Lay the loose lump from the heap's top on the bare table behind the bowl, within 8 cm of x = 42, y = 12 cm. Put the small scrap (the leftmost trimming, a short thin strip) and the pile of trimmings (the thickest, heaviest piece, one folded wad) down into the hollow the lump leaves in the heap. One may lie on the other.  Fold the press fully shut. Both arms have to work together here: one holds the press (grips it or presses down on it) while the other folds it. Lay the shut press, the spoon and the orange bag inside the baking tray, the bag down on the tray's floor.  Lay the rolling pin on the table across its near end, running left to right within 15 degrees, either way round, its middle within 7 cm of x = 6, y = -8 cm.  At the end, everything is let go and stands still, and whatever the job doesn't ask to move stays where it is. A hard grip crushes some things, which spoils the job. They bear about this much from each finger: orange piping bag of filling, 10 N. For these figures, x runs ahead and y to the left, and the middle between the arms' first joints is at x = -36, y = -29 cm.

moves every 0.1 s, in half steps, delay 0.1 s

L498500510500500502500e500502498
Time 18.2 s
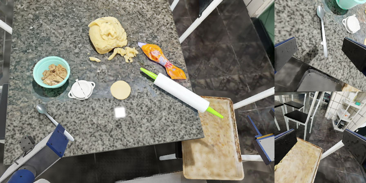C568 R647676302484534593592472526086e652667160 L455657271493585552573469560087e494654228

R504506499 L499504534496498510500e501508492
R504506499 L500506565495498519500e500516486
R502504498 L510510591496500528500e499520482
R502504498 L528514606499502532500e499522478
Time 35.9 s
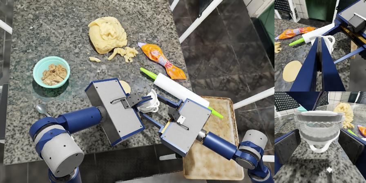C568 R529653299424533556559500581071e639670227 L529640298572556541549501413000e483656228

L509506495
L511508494
L509508493
L505510495
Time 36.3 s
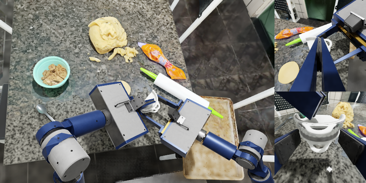C568 R529653299424533555559500581071e639670227 L531641297572556541549501413000e485657227

L496500497
L490486500
L487482504500500500540
L487484504502500500540
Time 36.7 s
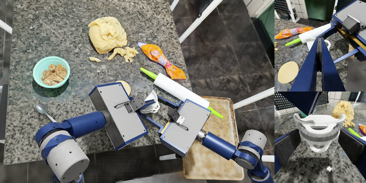C568 R529654299424534555559500581071e639670226 L530640296572555541549501413009e485656227

L487484504502500500540
L485484506500500500534
L485484506500500500520
L485486506
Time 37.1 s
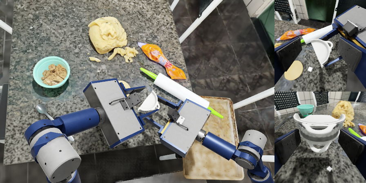C568 R529654299424534555559500581071e639670226 L527636297572555542549502413071e483654230

L493492503
hold
hold
hold
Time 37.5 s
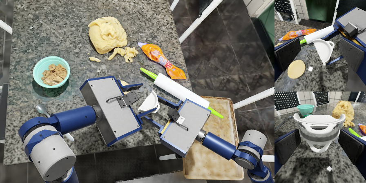C568 R529654299424534555559500581071e639670226 L526635298572555542549502413073e482653231

R523502520498508500500e503502496
R589504568496530499500e512508490
R678506621492558499500e525512482
R761506642490580498500e532516479
R822500627494596501500e539516474
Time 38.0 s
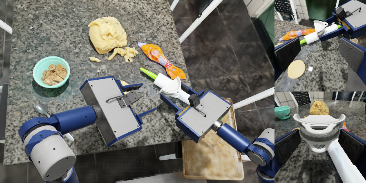C568 R556653317444536575581503559071e642672224 L526635298572555542549502413073e482653231

R849488583497600504500e541516472
R833478531501594504500e536514475
R766474493506576503500e531510481
R661480480506546501500e520506487
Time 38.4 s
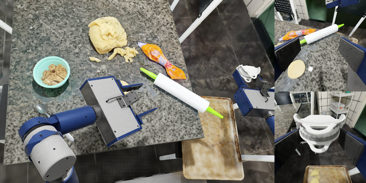C568 R627650331505536593599507492071e649675219 L526635298572555542549502413073e482653231

R560492489502518500500e507502495
R510500498
hold
hold
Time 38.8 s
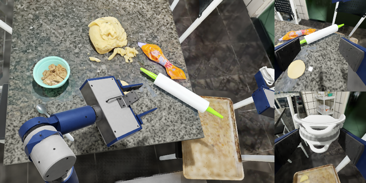C568 R640648329518534592597508478071e652676217 L526635298572555542549502413073e482653231

hold
R498512500e505502493
R491550493496500499500e516506472
R483598481490498496500e529508446
R471638463487496492500e540508425
R459672437483492489500e551502409
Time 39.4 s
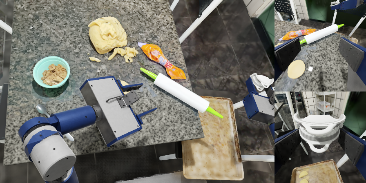C568 R638663326518538591597506478071e656676209 L526635298572555542549502413073e482653231

R445690411481484489500e556494399
R436698379481478493500e561484394
R430690350479472495500e560474398
R429672329478470499500e555468407
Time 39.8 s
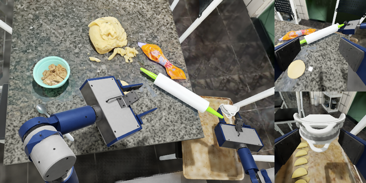C568 R625703305509549587600499491071e668675188 L526635298572555542549502413073e482653231

R435640332479472503500e546468424
R451600359484476502500e535472447
R470560408488486502500e521482467
R489522464496494501500e508494487
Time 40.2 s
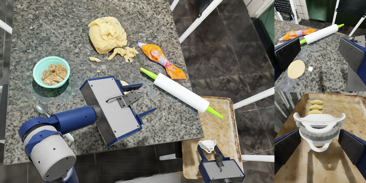C568 R613730273492561579600500510071e677669173 L526635298572555542549502413073e482653231

R499502494
hold
hold
hold
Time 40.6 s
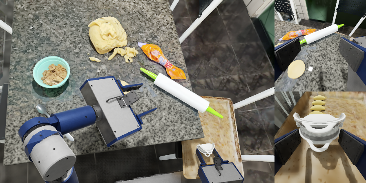C568 R612731271491561579599501511071e678668172 L526635298572555542549502413073e482653231

R500512500
R500524500
R500526500
R500524500
R500514500
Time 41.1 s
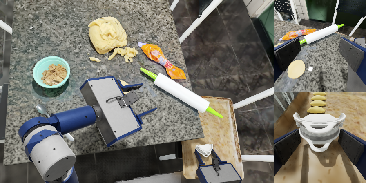C568 R612736270490561579599501512071e677668172 L526635298572555542549502413073e482653231

R500512500
R500516500
R500510500498500500514
R500500502500500500513
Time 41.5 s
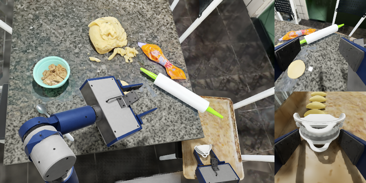C568 R612739270490561578599501512075e677669172 L526635298572555542549502413073e482653231

hold
hold
hold
hold
